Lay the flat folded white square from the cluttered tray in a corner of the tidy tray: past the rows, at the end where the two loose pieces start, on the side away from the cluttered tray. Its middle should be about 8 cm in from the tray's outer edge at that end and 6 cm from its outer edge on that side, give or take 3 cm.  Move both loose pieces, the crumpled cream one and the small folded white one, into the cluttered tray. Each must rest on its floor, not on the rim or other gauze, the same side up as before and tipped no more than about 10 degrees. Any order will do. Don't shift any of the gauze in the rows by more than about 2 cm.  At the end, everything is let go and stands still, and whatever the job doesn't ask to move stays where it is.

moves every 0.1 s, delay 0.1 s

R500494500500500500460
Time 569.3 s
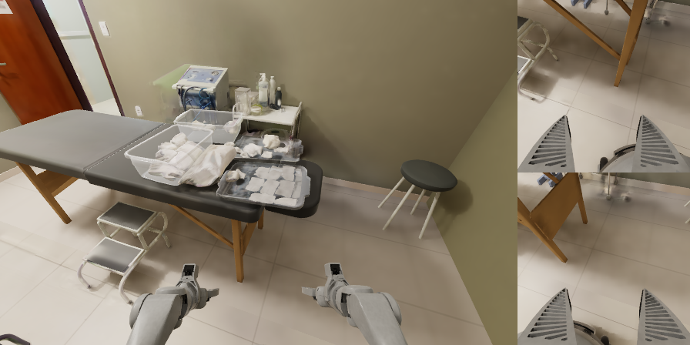C536 R561712347499587549600502498119e549605230 L446712347500588548600500501119e435605230 E500536

R500488500500500500460
R500492499500500500460
R500498499500500500475
R500500498500500500484
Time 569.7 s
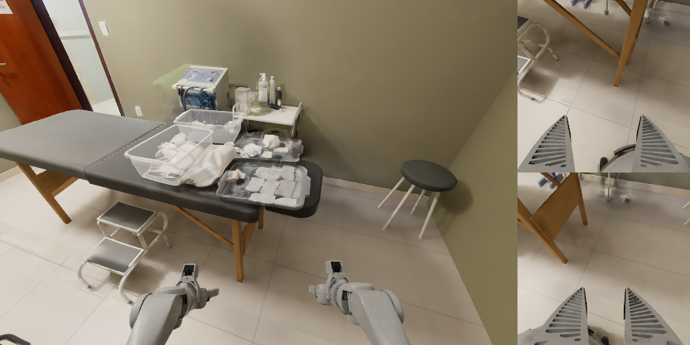C536 R561708348499587549600502498058e549605230 L446712347500588548600500501119e435605230 E500536

hold
hold
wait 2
R501498503e502501502
R504493509501499500500e509502504
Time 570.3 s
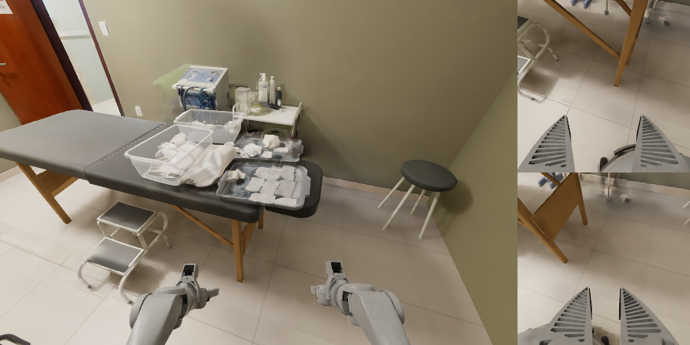C536 R561708347499587549600502498049e550605230 L446712347500588548600500501119e435605230 E500536

R508485519503497501500e518503507
R511476528505495501500e528503511
R514467534505494501500e537503514
R515460538506492500500e545501518
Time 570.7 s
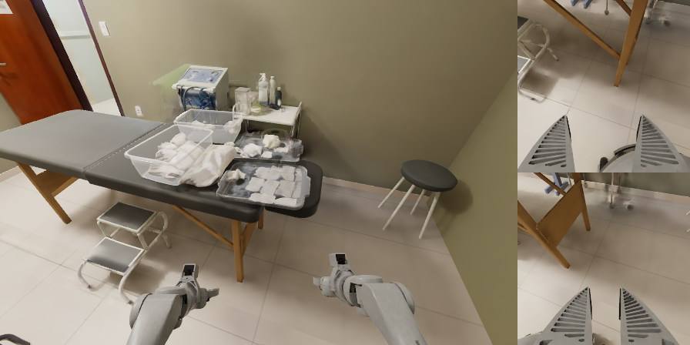C536 R564702355495585553600504502049e558606232 L446712347500588548600500501119e435605230 E500536

R516452540506490500500e551497521
R517447538506489499500e555492524
R515442535506488499500e559486525
R512439529504487498500e561479527
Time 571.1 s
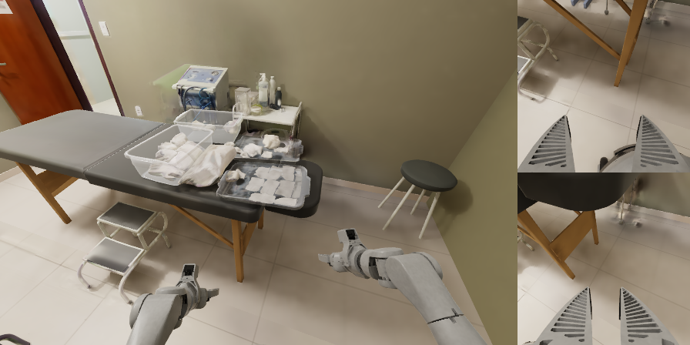C536 R569683369486580558599505516049e578604240 L446712347500588548600500501119e435605230 E500536

R512438522502487497500e560471528
R512439514501487497500e558465526
R512441506500487496500e555459523
R510445497499488495500e550454520
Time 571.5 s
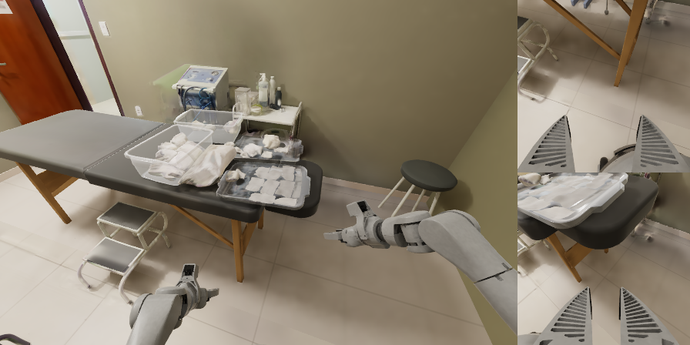C536 R571659376476579556594504534049e601592250 L446712347500588548600500501119e435605230 E500536

R511450490497489494500e545451517
R512456485496490494500e538450514
R513460482496492494500e532451510
R511467479495493495500e526454506
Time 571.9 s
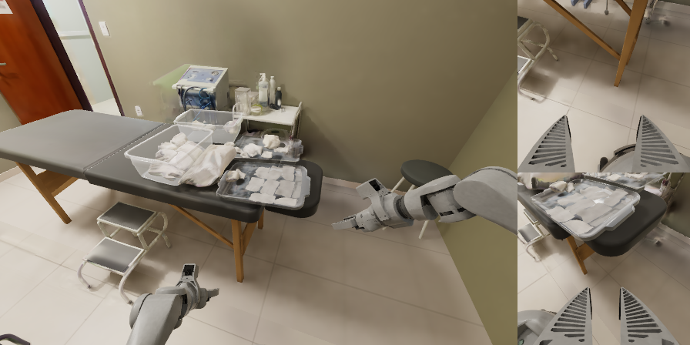C536 R572640370472583548588502548049e618574256 L446712347500588548600500501119e435605230 E500536

R511473480495495495500e520459505
R510478483496497496500e514466503
R509484487497498496500e510475501
R506491492498499497500e505484500
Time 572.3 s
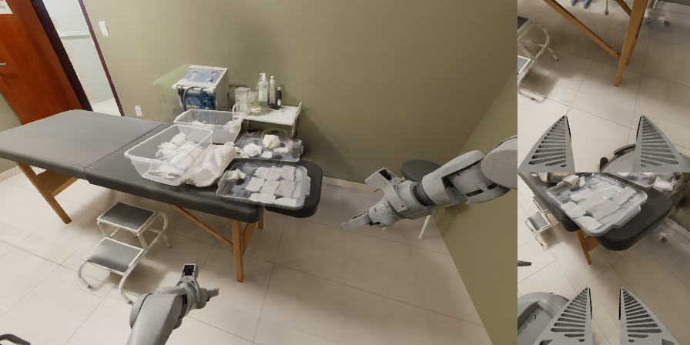C536 R575630362473588540584501554049e625559257 L446712347500588548600500501119e435605230 E500536

R503496497e502493500
R502499500
hold
hold
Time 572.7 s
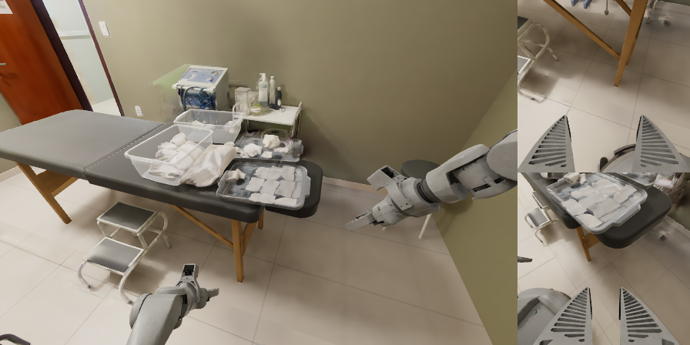C536 R576628361474588539584500554049e627556258 L446712347500588548600500501119e435605231 E500536

hold
B505500504
B510499507
B515499510
B519498512
B521498513
B521498513
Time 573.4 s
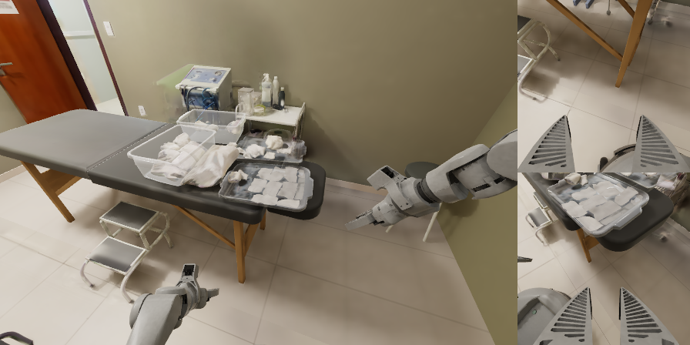C536 R577629361474589539583500555049e630557258 L448713345499588548600500503119e438606229 E500536

B521497513
B521497513
B522497512
B522497512
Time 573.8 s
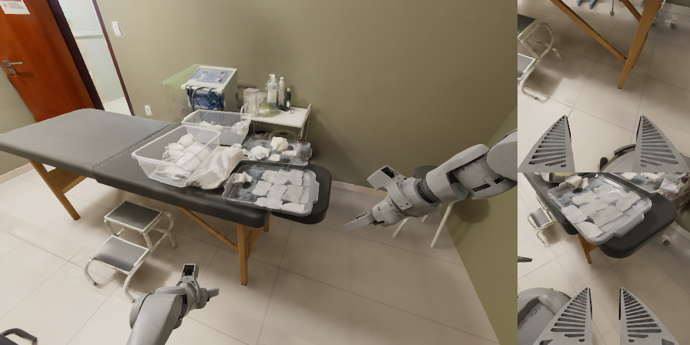C536 R577628364474589538583500556049e629555262 L447711347499588548600500503119e438605231 E500536

B522497512
B522497513
B522497513
B522497513
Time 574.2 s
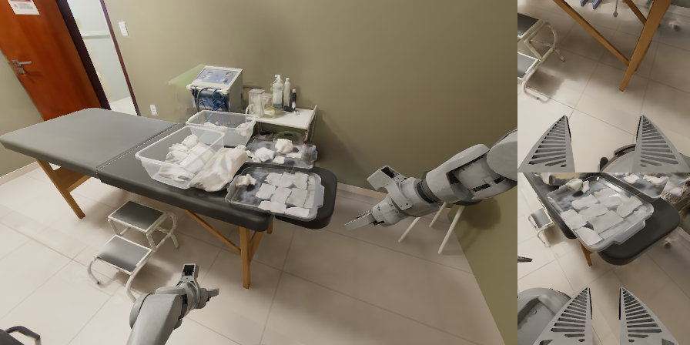C537 R575635359474589538583500556049e628563257 L445719342499588548600500504119e437613225 E500536

B522497513
B522496513
B521496513
B521496513
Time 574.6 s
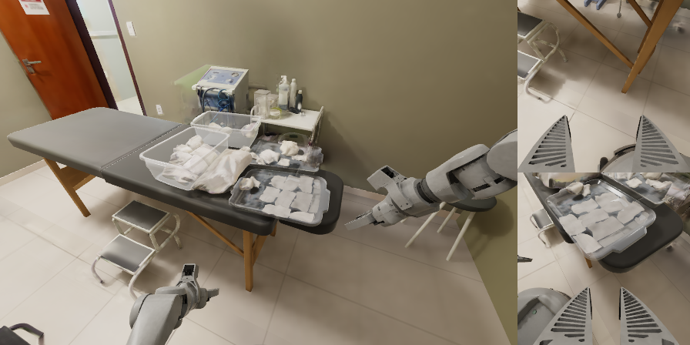C536 R578632362474589538583500556049e630560260 L448716345499588548600500503119e439610228 E500536

B521497513
B522497513
B522497513
B522497513
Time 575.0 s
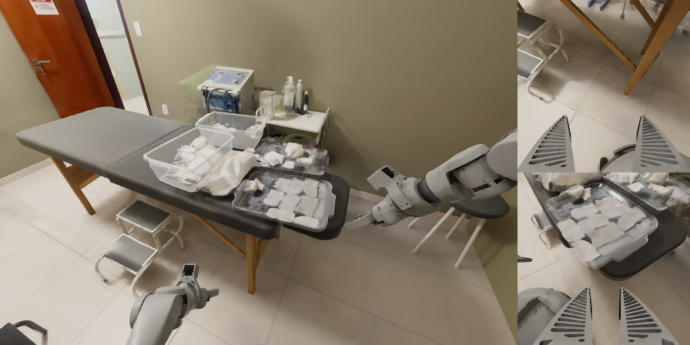C537 R580631364473589538583500556049e634558263 L451714347498588548600500504119e443608230 E500536

B522497512
B522497512
B522497512
B522497513
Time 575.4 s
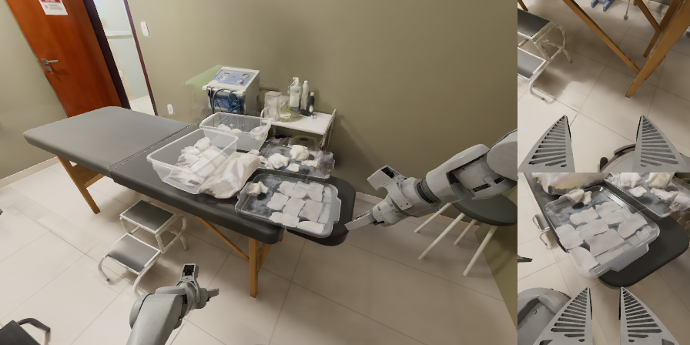C537 R578631362475589539584500554049e628558259 L447714348500588548600500501119e437608232 E500536

B521498513
B521498513
B521498513
B522498513
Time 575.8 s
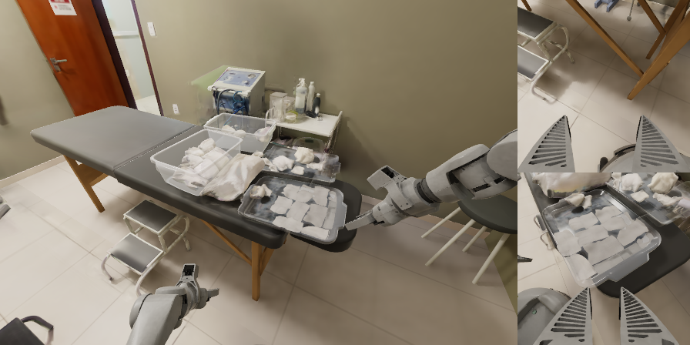C536 R577630362474589538583500556049e630558260 L447714346499588548600500503119e439608229 E500536

B522499513
B522499513
B522499513
B522499513
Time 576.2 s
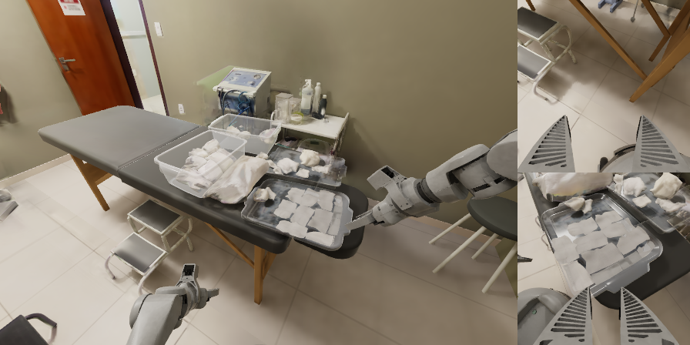C536 R582630366474589538583500556049e635558264 L452714349499588548600500503119e444607232 E500536

B522499512
B522499513
B522499513
B522499513
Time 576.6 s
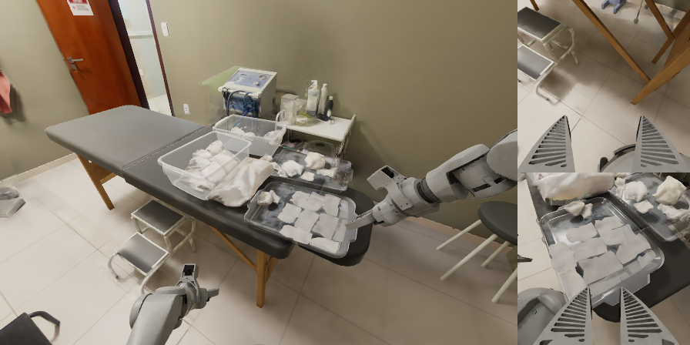C537 R583632361474589538583500555049e635559259 L453715345499588548600500503119e444609229 E500536

B522499513
B522499513
B522499512
B522499513
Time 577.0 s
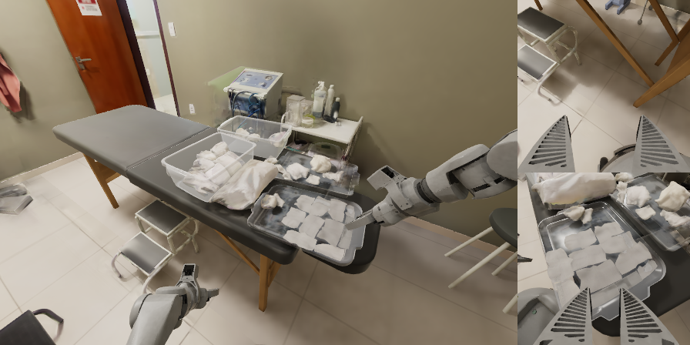C536 R577631361474589539584500555049e628558259 L447714346499588548600500502119e437608230 E500536

B522499513
B522499513
B522499513
B522499513
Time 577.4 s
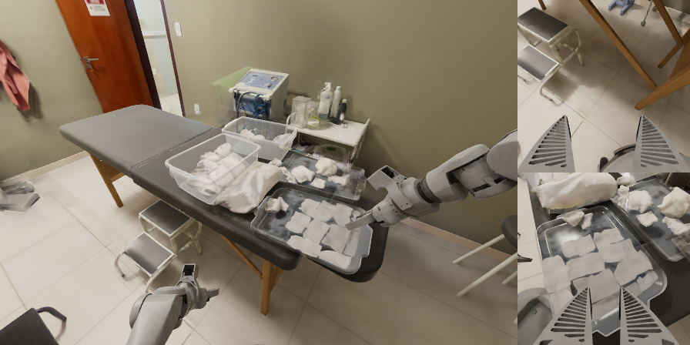C536 R577631361474589539584500555049e628558259 L447714346499588548600500502119e437608230 E500536

B522499513
B522499512
B522499512
B522499513
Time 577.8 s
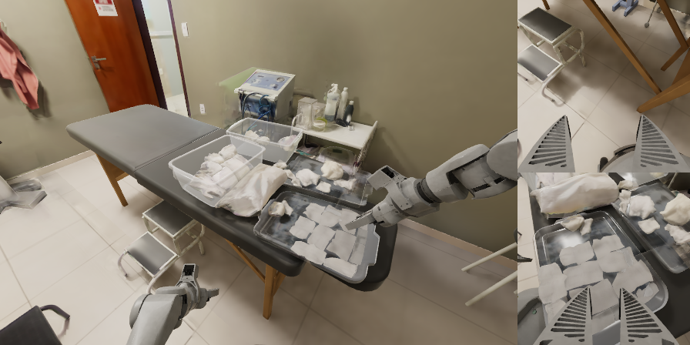C536 R578631358474589538583500555049e630559255 L448715342499588548600500503119e439608225 E500536

B522499513
B522498513
B522498513
B522498513
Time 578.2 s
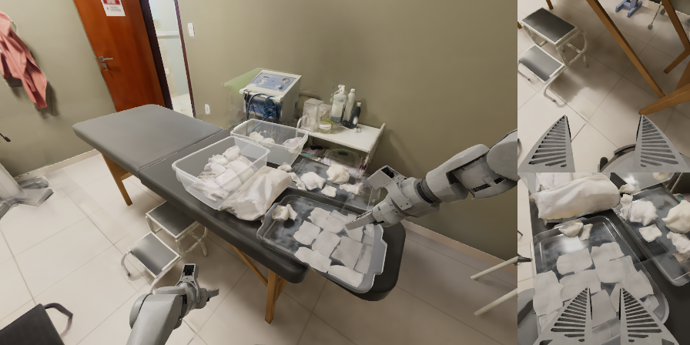C536 R577631360474589538583500556049e630559259 L447715344499588548600500503119e439608227 E500536

B522499513
B522499513
B522499512
B522499512
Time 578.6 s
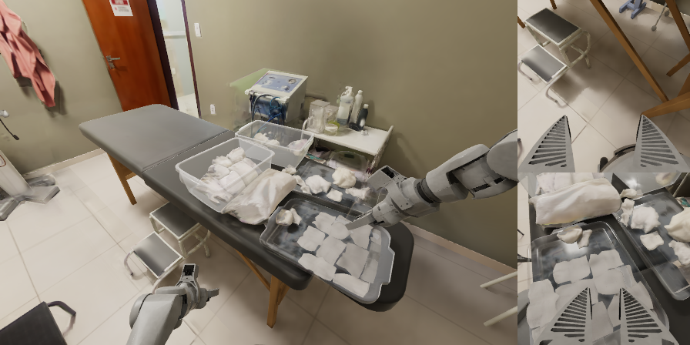C537 R578630361474589538583500556049e631558259 L448714344499588548600500503119e440608228 E500536

B522499513
B522499513
B522499513
B522498513
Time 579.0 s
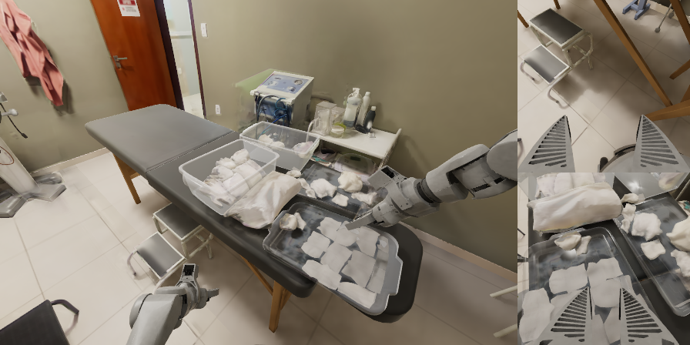C536 R578629360474589538583500556049e631557258 L448713344499588548600500503119e440606227 E500536

B522498513
B522498513
B523499513
B523499513
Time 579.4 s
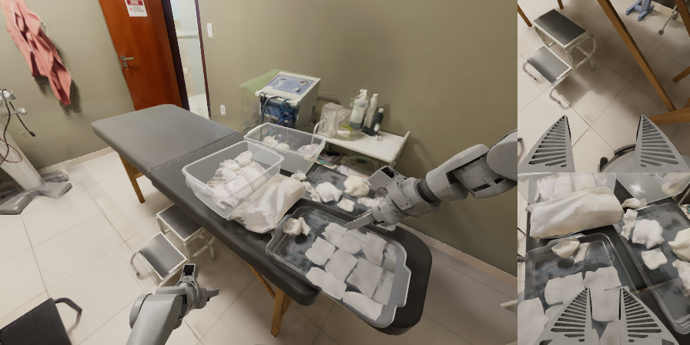C537 R577632360474589539584500555049e629559257 L447715344499588548600500502119e438609228 E500536

B523499513
B522499512
B522498512
B517499509
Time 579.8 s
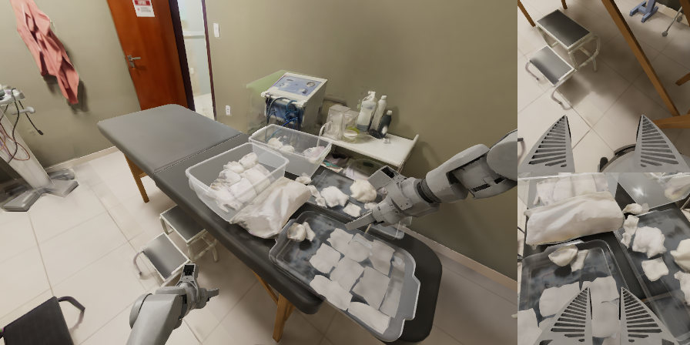C536 R579630363474589538583500556049e631557260 L449713346499588548600500503119e440607230 E500536

B512499506
B508500503
hold
hold
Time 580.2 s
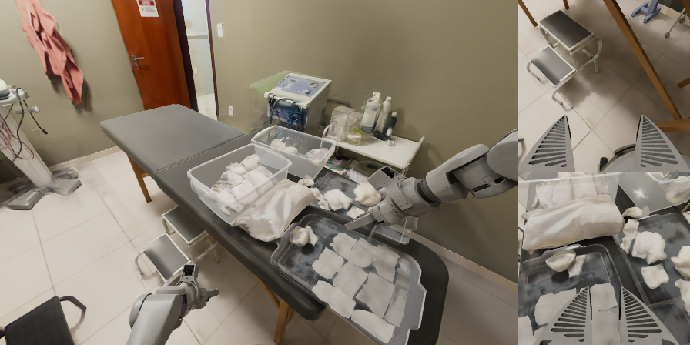C536 R577632358474589538583500555049e629560256 L447716342499588548600500503119e437609226 E500536

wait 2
R499500500e501499499
R496502500500500501500e500500501
R491504502499500502500e498503504
R486508502498500503500e497505508
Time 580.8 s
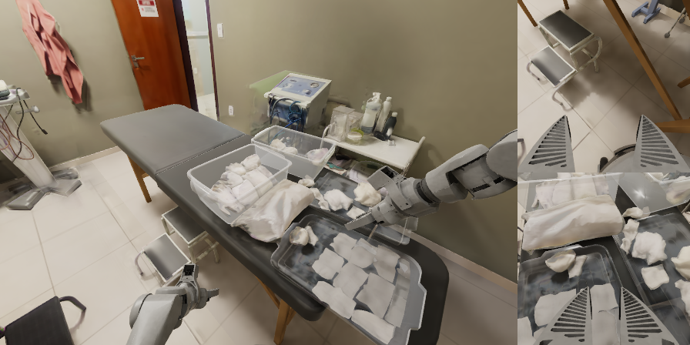C536 R576633357474589538583501555049e629560256 L447716342499588548600500503119e437609226 E500536

R483504505499500503500e496506512
R479504506499500503500e494506514
R474506506498499503500e493505519
R472504507498498502500e492504523
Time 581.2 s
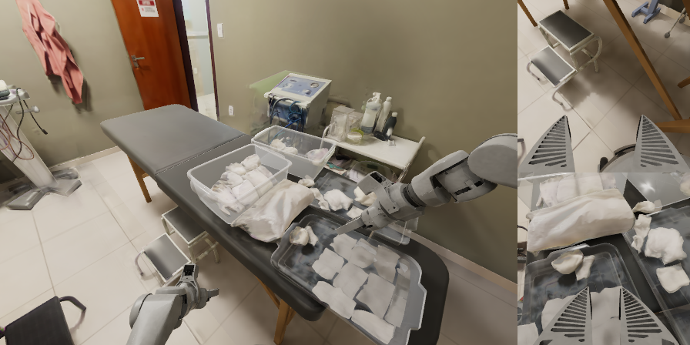C536 R569638357470589534583507556049e627562260 L447716342499588548600500503119e437609226 E500536

R471500509498498502500e491502525
R470500507498497501500e490499527
R471499507498496499500e490496528
R474497506498496498500e490492529
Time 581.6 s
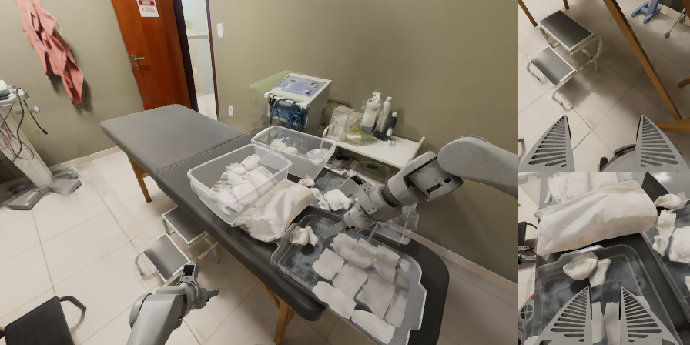C536 R557643356468591527581511558049e623563269 L447716342499588548600500503119e437609226 E500536

R478495507499496497500e490489528
R483495507499495495500e490487527
R488495506499495494500e491484526
R493493506500495493500e492482523
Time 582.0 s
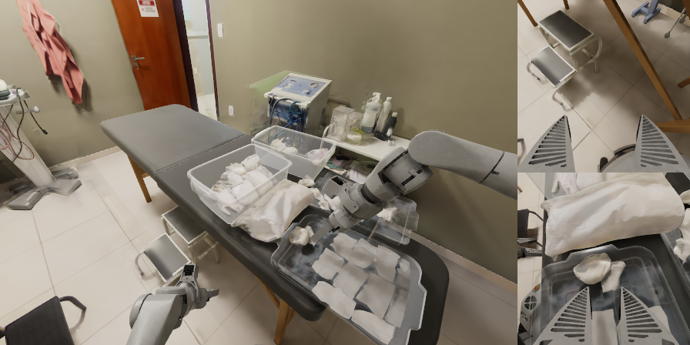C536 R550645355472594520577509563049e620559279 L447716342499588548600500503119e437609226 E500536

R499492506501496493500e493482520
R503493506501497493500e495482516
R506494505500498493500e495483514
R506493506501498495500e496485512
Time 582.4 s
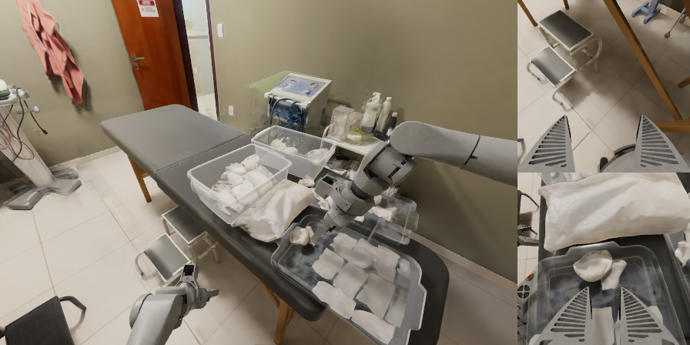C536 R551645355481597517575502567049e617553286 L447716342499588548600500503119e437609226 E500536

R505494505501498496500e497489508
R502496503e498493505
R500498502e498497503
hold
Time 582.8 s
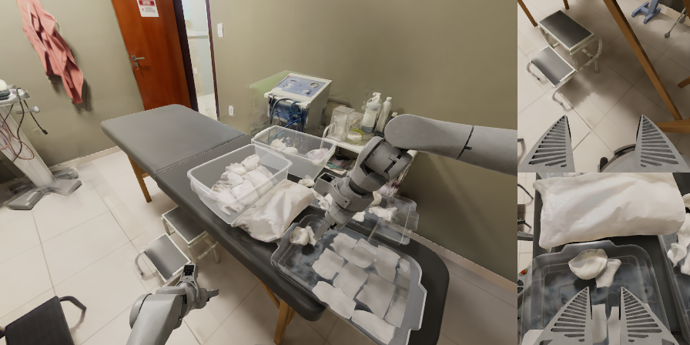C536 R553644356486597518573498568049e616549289 L447716342499588548600500503119e437609226 E500536

hold
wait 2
R497505502495500496500
R496510504491500492500
R494507504493499493500
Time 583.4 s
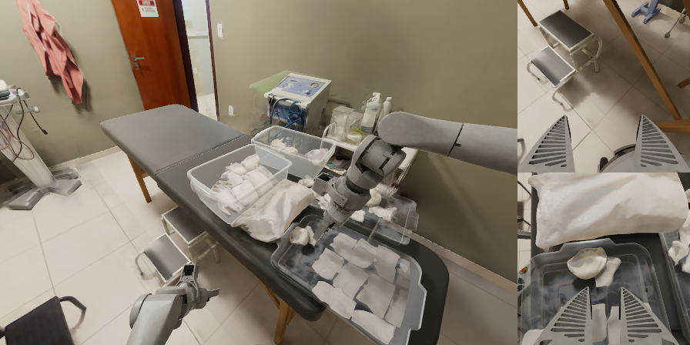C536 R552645357489599513574499567049e612549293 L447715342499588548600500503119e437609226 E500536

R494508504493499493500e470485529
R496511504491500492500e463483531
R492501512495500495500
R494505506498499497500
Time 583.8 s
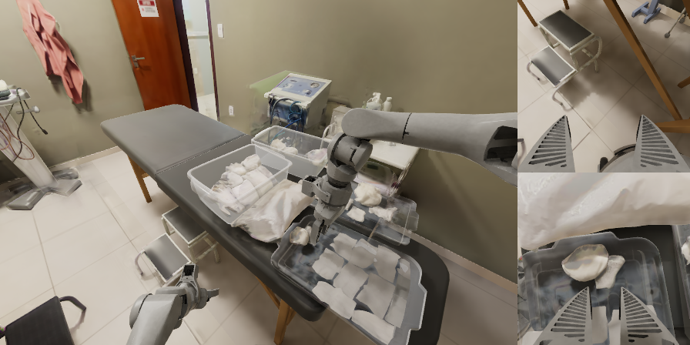C536 R551650358499600501574500568049e600546304 L447715342499588548600500503119e437609226 E500536

R500513501
R500516499e499492502
R500511498e501486502
R496499507
